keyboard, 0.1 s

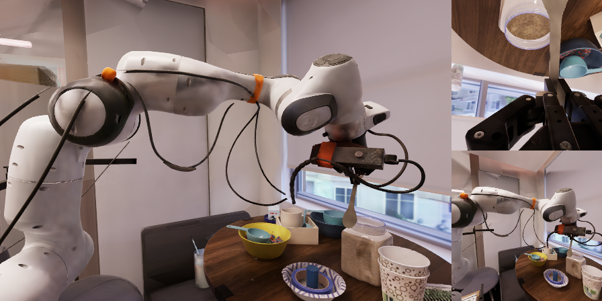R 350 117 618, 41 77 48, -75 -1 66, 9. Camera 392, 0 6 100, 100 1 0

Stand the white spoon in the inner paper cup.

> d12 r2 s21 i2 e1 l2 x9
